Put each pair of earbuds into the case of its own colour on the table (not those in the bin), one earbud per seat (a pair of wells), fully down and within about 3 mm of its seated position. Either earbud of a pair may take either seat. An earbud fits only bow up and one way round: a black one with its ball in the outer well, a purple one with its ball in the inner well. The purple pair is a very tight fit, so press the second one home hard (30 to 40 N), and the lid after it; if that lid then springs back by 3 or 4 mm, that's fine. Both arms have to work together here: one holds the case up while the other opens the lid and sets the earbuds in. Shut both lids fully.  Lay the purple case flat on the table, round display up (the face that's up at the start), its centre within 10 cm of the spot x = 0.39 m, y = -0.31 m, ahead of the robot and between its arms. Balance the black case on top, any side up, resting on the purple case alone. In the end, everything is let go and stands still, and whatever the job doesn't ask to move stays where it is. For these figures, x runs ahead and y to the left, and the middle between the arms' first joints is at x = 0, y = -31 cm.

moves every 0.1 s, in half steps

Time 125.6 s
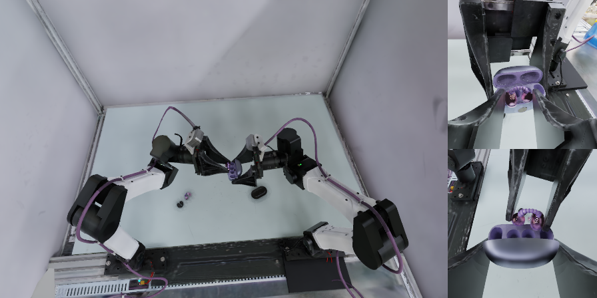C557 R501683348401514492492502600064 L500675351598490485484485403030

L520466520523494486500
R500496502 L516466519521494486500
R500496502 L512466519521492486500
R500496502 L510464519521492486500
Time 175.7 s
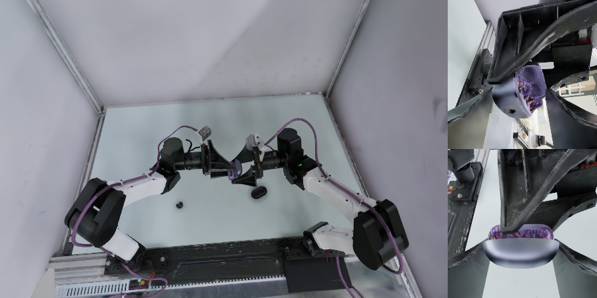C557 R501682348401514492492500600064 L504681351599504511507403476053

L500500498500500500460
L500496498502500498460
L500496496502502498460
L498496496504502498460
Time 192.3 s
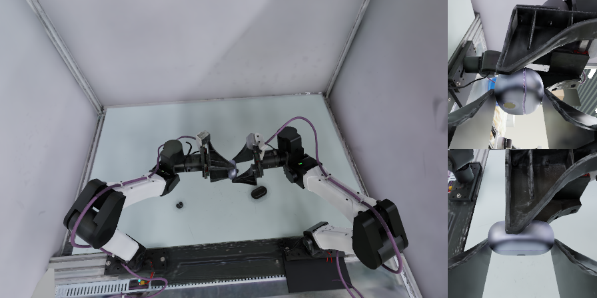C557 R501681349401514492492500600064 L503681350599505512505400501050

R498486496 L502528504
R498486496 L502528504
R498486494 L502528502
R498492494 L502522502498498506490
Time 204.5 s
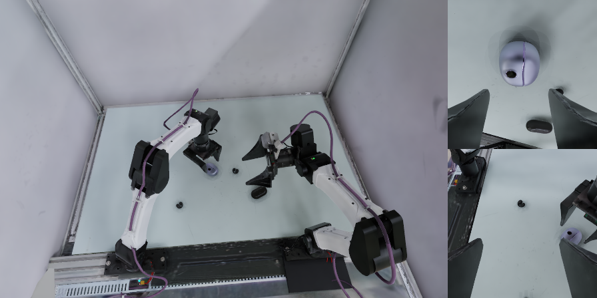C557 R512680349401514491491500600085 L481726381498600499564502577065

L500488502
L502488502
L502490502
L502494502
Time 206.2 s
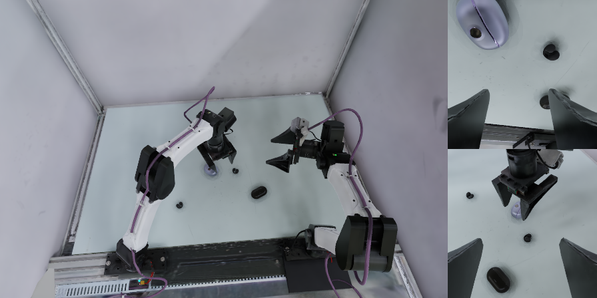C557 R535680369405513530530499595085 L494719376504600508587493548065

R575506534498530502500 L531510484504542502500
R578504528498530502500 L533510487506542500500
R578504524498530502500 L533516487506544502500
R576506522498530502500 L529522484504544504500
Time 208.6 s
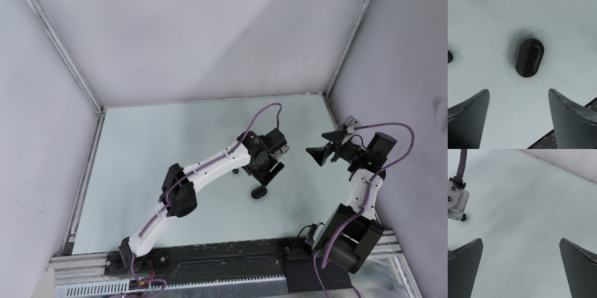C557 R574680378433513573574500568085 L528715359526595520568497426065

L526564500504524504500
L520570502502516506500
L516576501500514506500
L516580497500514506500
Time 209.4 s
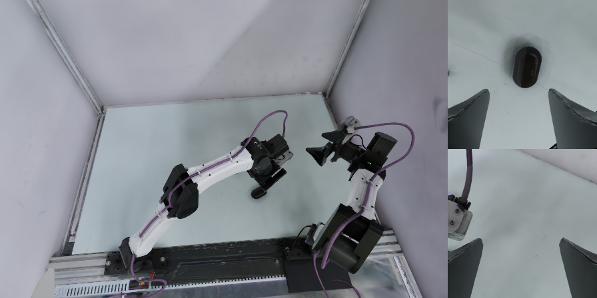C557 R574680378433513573574500568085 L530720358527594520561500421065

L514558499500508504500
L514554499500508504500
L512554499498508504500
L510554497498508504500
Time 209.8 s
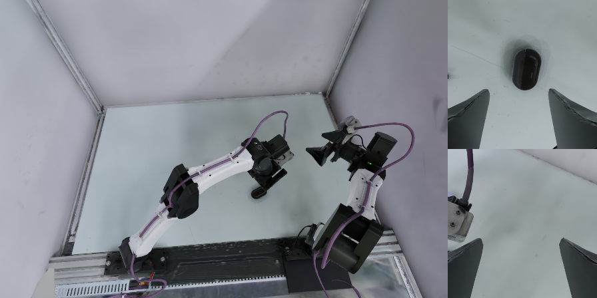C557 R574680378433513573574500568085 L531721359527594520560500420065

L510554497498506506500
L508550497498506506500
L506534497
L504510498
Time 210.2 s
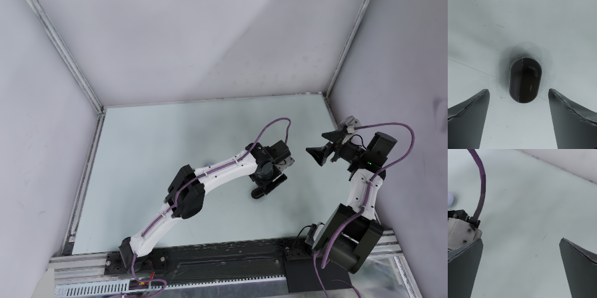C557 R574680378433513573574500568085 L531728358524595518558501418065

L502492500
L500488502
L498490500
L498488500
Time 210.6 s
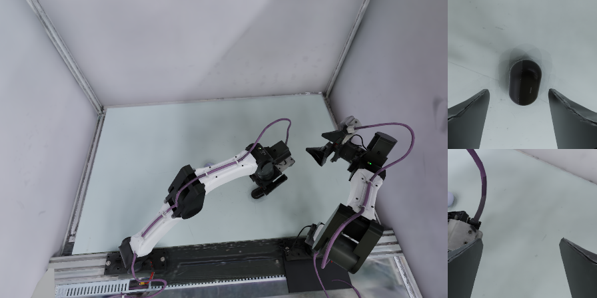C557 R574680378433513573574500568085 L532729358525595519558501418065

L498488500
L500488500
L500488500
L500488500
L500488500
L497504492496508504494
L493518481493516509494
L493518481493516509495
L497528486493516509500
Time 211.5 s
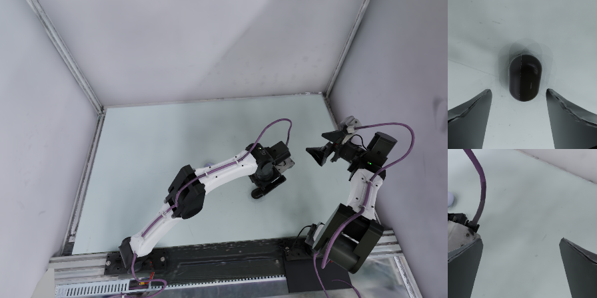C557 R574680378433513573574500568085 L530729357523596516554501416060

L501538486493514507500
L503548488493512507500
L501552488493510509500
L501558488493506509500
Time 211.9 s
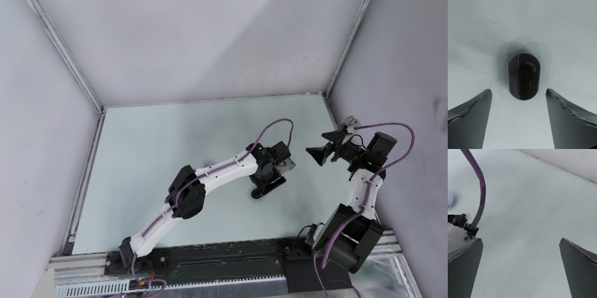C557 R574680378433513573574500568085 L530729357523596515550501414060

L501560488493504507500
L501560490494504505500
L503560490496504506500
L503556492496504506500
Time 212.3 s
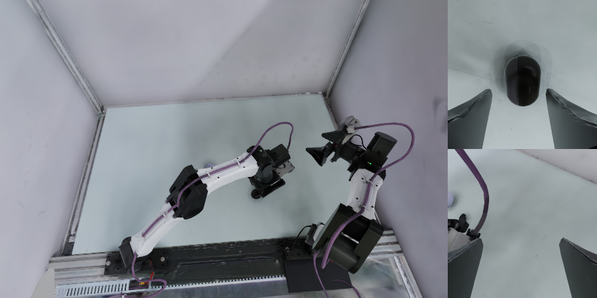C557 R574680378433513573574500568085 L530732356522597514550501413060

L505548492496502504500
L503546492496502506500
L501546492496502506500
L501544492496502506500
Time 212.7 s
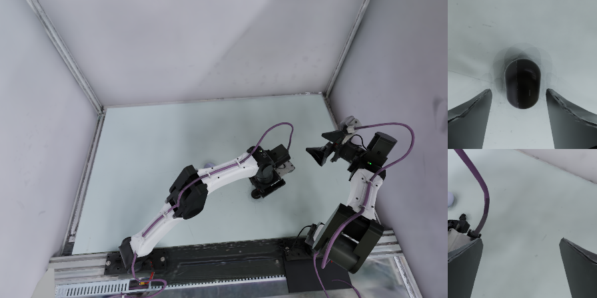C557 R574680378433513573574500568085 L530733357523596514550501413060

L501544490496502506500
L499544490496502506500
L499540490496502506500
L498530494496502506500
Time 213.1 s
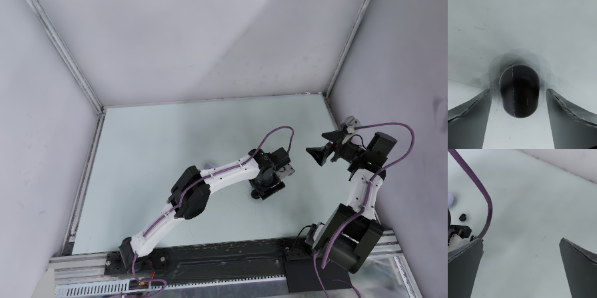C557 R574680378433513573574500568085 L530737355521597513549501413060

L500514498
hold
hold
L502502500500500500460
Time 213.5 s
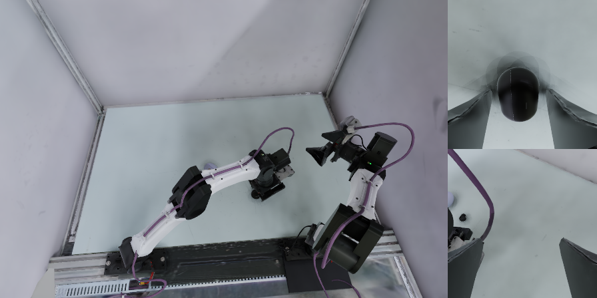C557 R574680378433513573574500568085 L530738355521597512548500412054

L500502502500500500460
L498500502500500500460
L498500502500498500462
L498500502500498500462
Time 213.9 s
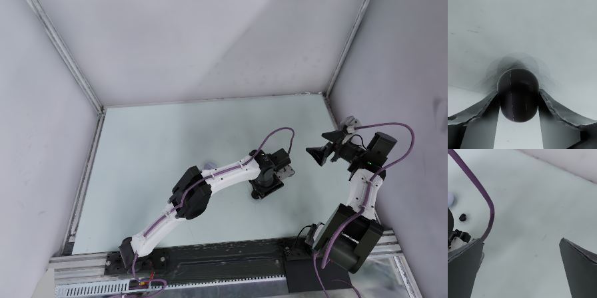C557 R574680378433513573574500568085 L531738355521597512548500412040

L498500502500498500462
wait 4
R518498497498502500500 L494486500500500502490
R537498495498504502500 L490470495498500504490
R549494494496516502500 L512448501501504490490
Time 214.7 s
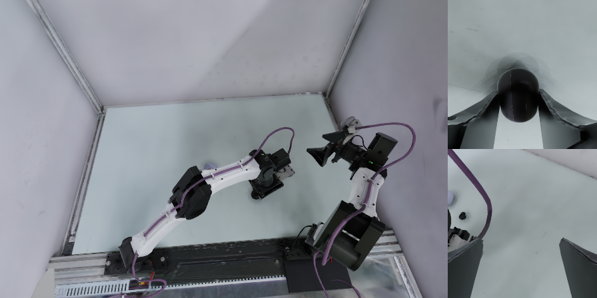C557 R576682378434514574575503566085 L530738355520597511548500412040

R553484492498526500500 L535428509504510474490
R549478490500522498500 L539408509509518461490
R555480490500518496500 L537388509512528449490
R545488494500512498500 L519368508517534445490
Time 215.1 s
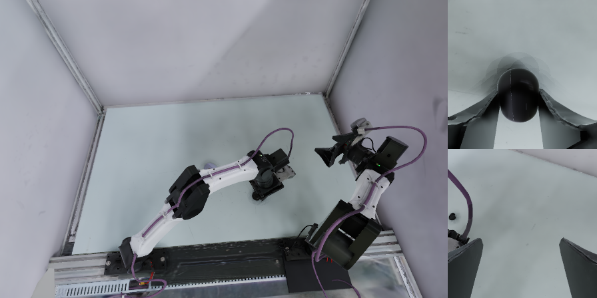C557 R584681377442515580581503558085 L531736353528596508542495409040

R528490498500506498500 L515348515523538438490
R508488497 L512348521529540436490
R504484498 L509360517533542438490
R506484498 L509376513535544443490
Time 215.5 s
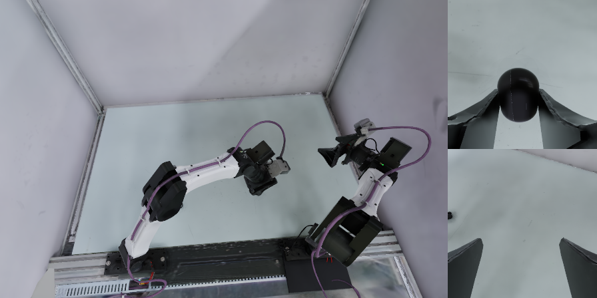C557 R585681377443516581582504557085 L528723353549587509526495404040

R506484498 L505386506537544445490
R506484498 L503388506541544445490
R504490498 L500386506543544445490
R500494498 L499384508547542444490
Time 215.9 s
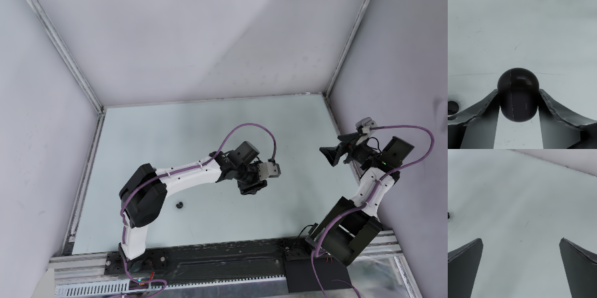C557 R586680377444516581583502556085 L524717352564576508508503400040

R498496498 L499384508549542444490
R471498488500496504500 L498388506551540446490
R446500476496492506500 L498390504553540446490
R421502463493484509500 L500394502550538450490
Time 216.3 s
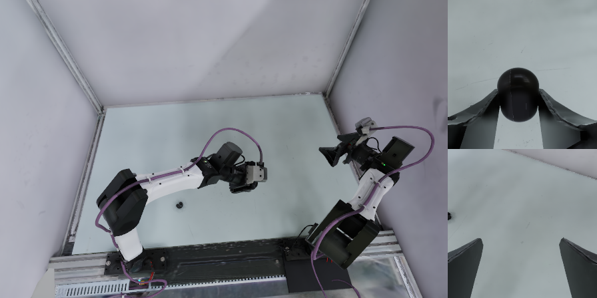C557 R584678376443515581582500558085 L520711352578562508494519402040

R403514454487476515500 L500398502548534454490
R402528452480472520500 L502402502546530458490
R402532450476468522500 L496406500545530460490
R400530446478464518500 L490408497547528460490
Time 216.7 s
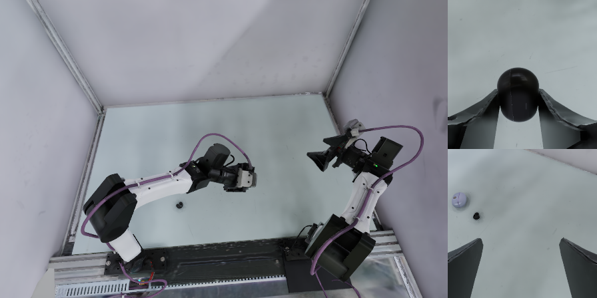C557 R571677370432515572573507568085 L517707352586551506486535407040

R412524451483466515500 L492412497545526464490
R412512453491462507500 L488410495549526462490
R411500457498456502500 L487408493553528460490
R407492462506450498500 L479410490558530459490
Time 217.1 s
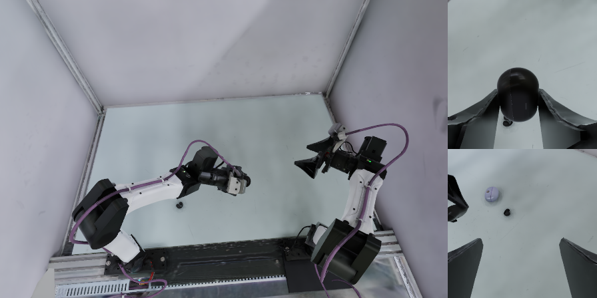C557 R558678364419516557559511580085 L514703351591540505482551416040

R408492466510448497500 L477408490562530459490
R412496471512450495500 L477404488566530457490
R416496475516450495500 L477404486568530459490
R415494481520452496500 L475406484568530459490
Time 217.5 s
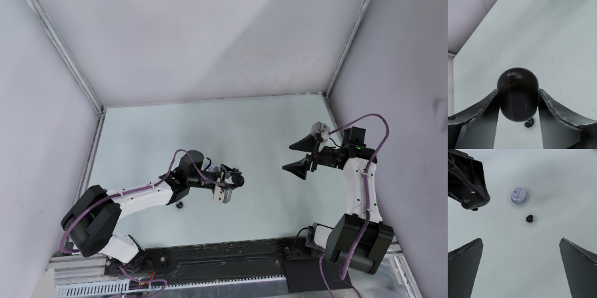C557 R545678361408516535536505593085 L509699350596527502481570431040

R415492483524452496500 L473406484567530461490
R411494479520454498500 L473412484565526463490
R409494481516456499500 L473416482563524467490
R425494486512466501500 L480424480555520470490
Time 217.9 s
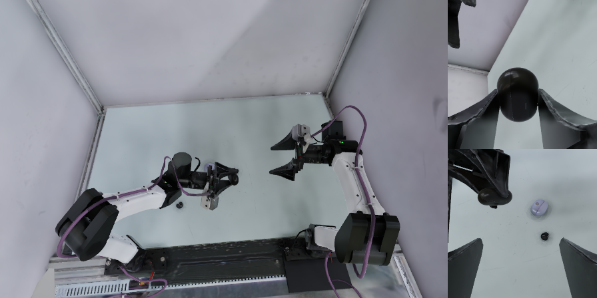C557 R532677357402516512512496599085 L505694350599516497485586451040

R427500480502470502500 L479428484552518474490
R430508474492474501500 L477436486548514478490
R428514468486474501500 L477440488546512480490
R450520476484484499500 L481446488536510483490
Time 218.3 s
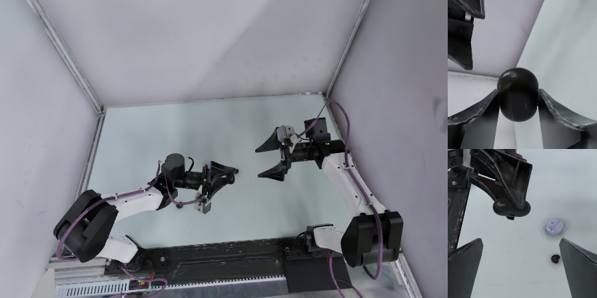C557 R521675353401514496496495600085 L502691349599510494489593466040

R459524485486492497500 L485444489537508485490
R463528491488498497500 L487444491537508485490
R459530489490498495500 L487446491537506485490
R464524493494500496500 L489450491533506487490
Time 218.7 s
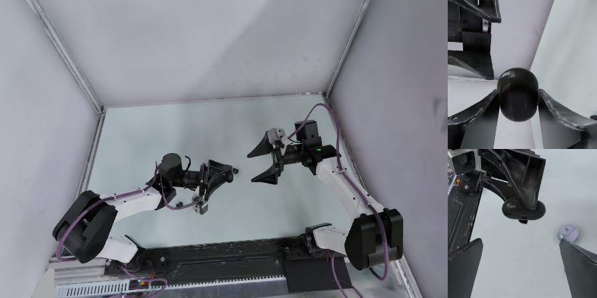C557 R515678350401513490490501600085 L501687349600507493492597477040

R478514504496504496500 L497456490531506486490
R487516507498506496500 L505458490529506486490
R494518503496506496500 L509462493529506486490
R496522502496506496500 L515470493527508488490
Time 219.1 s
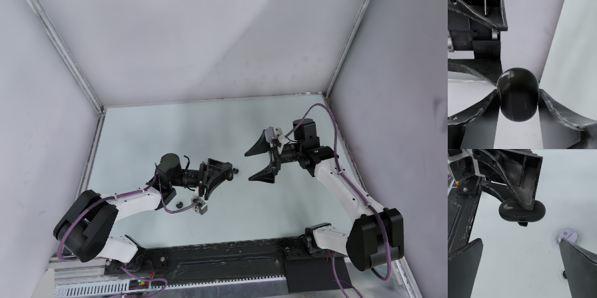C557 R514677351401513491491500600085 L502685350600503493496599487040

R496522498497504494500 L517474493527508488490
R496522498497504494500 L519472491527508488490
R496518498498504496500 L513466489523508490490
R498512498 L509464491519506491490
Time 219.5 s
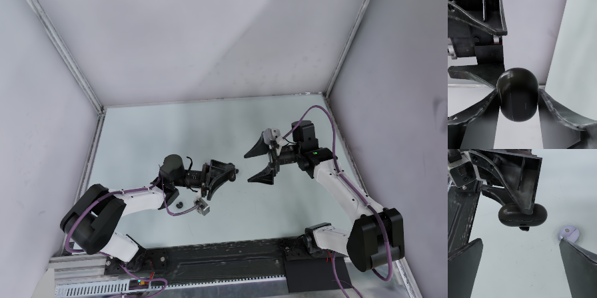C557 R513679350401515492492502600085 L504686350600503491497600493040

R500506500 L505462492515504491490
R500496504 L505464492515504491490
R500496502 L505464492513504493490
L505466492511504493490
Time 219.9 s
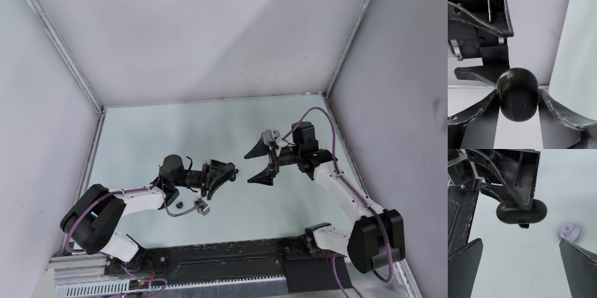C557 R513680350401515493493502600085 L504685349599502490498600495040

L502470494510504495490
L500472496508502495490
L500478498506500497490
L498486498
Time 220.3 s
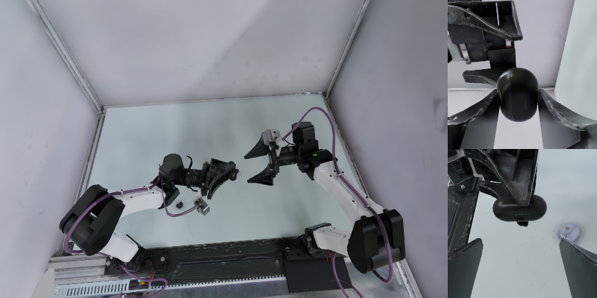C557 R513680350401515493493502600085 L504682349599500489500600499040

L498490500
L500498500
hold
L500504502
L500504502
L500504504
L500504502
L500504502
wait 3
R480500496500496498500
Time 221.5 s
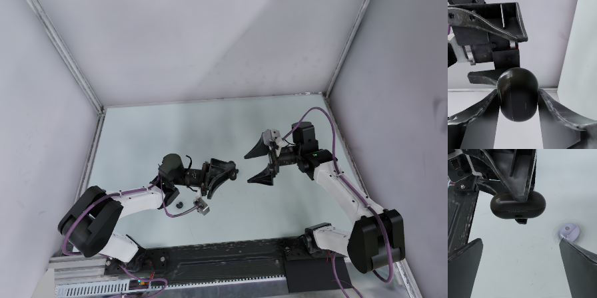C557 R513680350401515493493502600085 L504681348599500489500600500040

R466502493502494496500
R464504495
R468506503
R471506510502504496500
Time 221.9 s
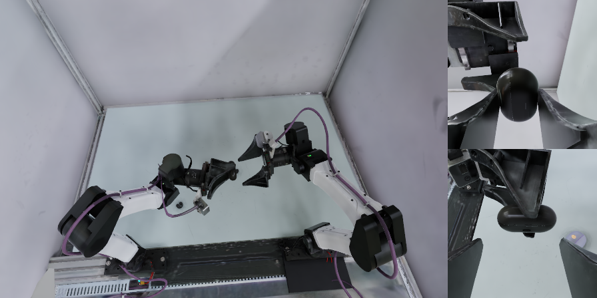C557 R508679348402516487487501599085 L504681348599500489500600499040

R471508510502506496500
R473512508500506496500
R483512511498506496500
R485516511498506496500
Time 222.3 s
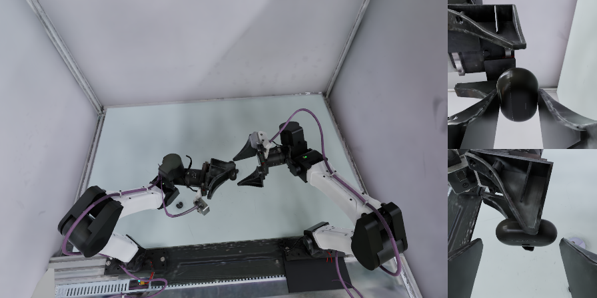C557 R504679348402517487486499599085 L504681348599500489500600499040

R485518509496506496500
R481516507498506496500
R481516507498506496500
R487516507498508496500
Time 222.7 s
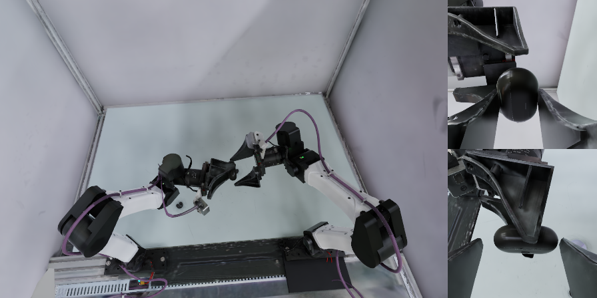C557 R502679347402517486486499599085 L504681348599500489500600499040

R493518509498508498500
R497516510498508498500
R500518506498506498500
R500522504496506496500
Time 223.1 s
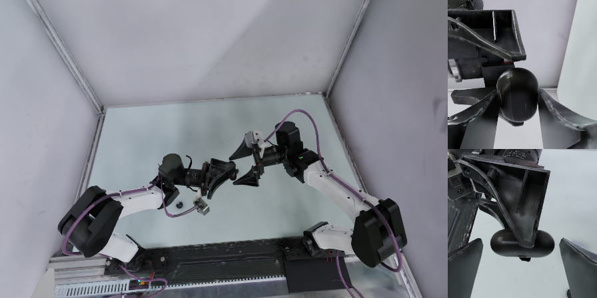C557 R501679348402517488487498599085 L504681348599500489500600499040

R502522504496506496500
R502520502496504496500
R500514502
R500506502
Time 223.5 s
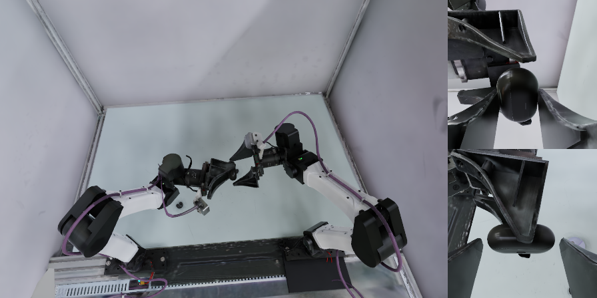C557 R501681349402518489489500599085 L504681348599500489500600499040

R500504500
hold
hold
hold
R500500498500500500460
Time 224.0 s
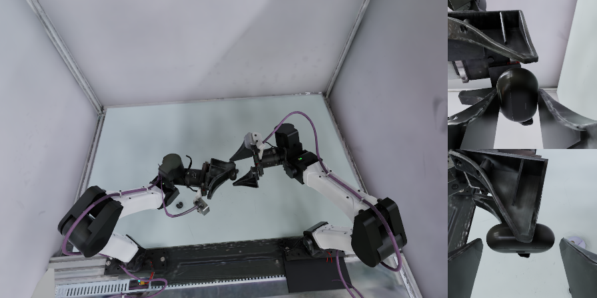C557 R501681349402518490489500599079 L504681348599500489500600499040

R500500498500500500460
R500500498500500500460
R500500500500500500460
R500500500500500500460
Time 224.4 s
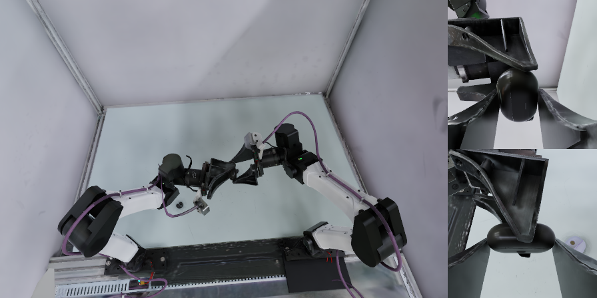C557 R501681349402518489489500599068 L504681349599500489500600499040

R500500500500500500460
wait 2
L500500500500500500519
L500500500500500500519
L500500500500500500518
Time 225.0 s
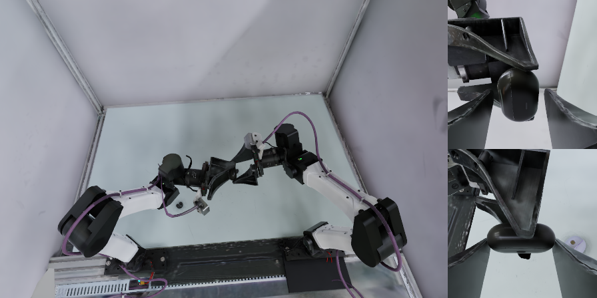C557 R501682349402519490489500599068 L504681349599500489500600499057

hold
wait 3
L484498497500498500500
L468498493500494498500
L455498490500490498500
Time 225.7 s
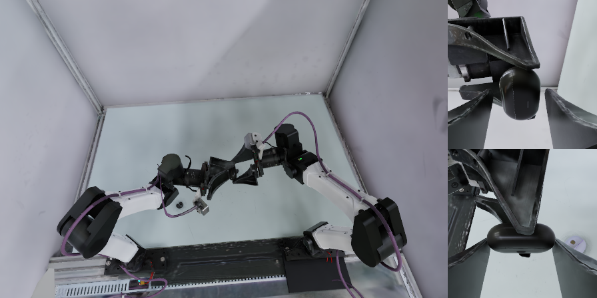C557 R501682349402519490489501599068 L503681348599500490500600500058

L443500485498486500500
L441504485498484500500
L443512487496482500500
L458534493494480502500
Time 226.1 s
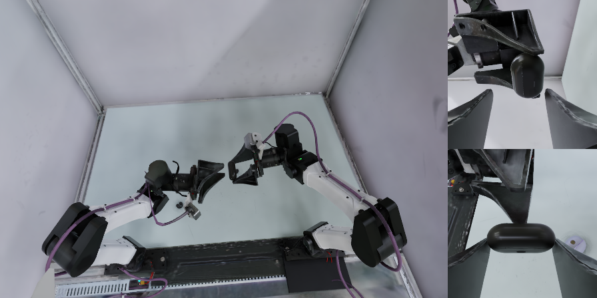C557 R501682349402519490489501599068 L495679346600498497502600502058

L476548498492480501500
L488540501492486501500
L504524504496488500500
L514514503496490500500
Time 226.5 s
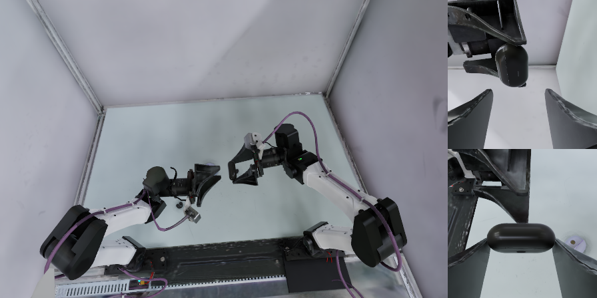C557 R501682349402519490489501599068 L493684347600499505501600501058

L520516500496492500500
L518514501496490500500
L510512503496492500500
L510508503496492500500
